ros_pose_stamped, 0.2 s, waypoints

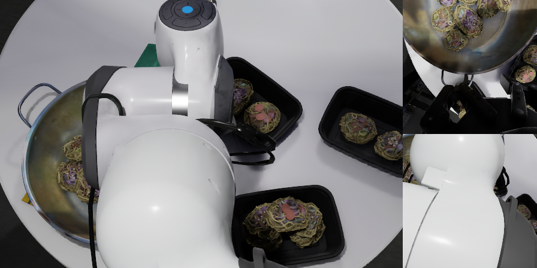R 548 -259 158, -4 -1 -100, 56 -83 -2, 66. Camera 141 -13 1105, 40 -25 -88, -53 -85 0
pose: {position: {x: 0.5482, y: -0.2593, z: 0.1583}, orientation: {x: -0.956, y: -0.293, z: 0.020, w: 0.003}}
gripper: {position: 0.0656}

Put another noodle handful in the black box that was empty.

pose: {position: {x: 0.5578, y: -0.2284, z: 0.1611}, orientation: {x: -0.959, y: -0.282, z: 0.020, w: 0.003}}
gripper: {position: 0.0654}
